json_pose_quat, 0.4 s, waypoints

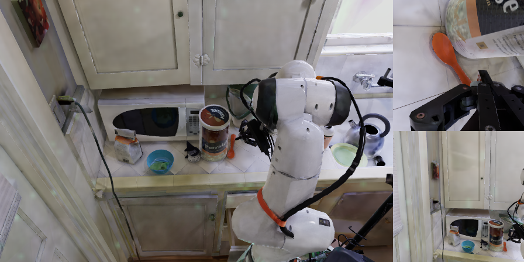R 404 -366 81, 62 26 -74, 78 -11 62, 0. Camera -80 400 1077, 48 -49 -73, -71 -70 0
{"arm": {"position": [0.404, -0.366, 0.081], "rotation": [0.135, 0.665, 0.655, 0.333], "gripper": 0.000}}

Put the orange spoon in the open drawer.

{"arm": {"position": [0.429, -0.376, 0.069], "rotation": [0.128, 0.666, 0.650, 0.344]}}
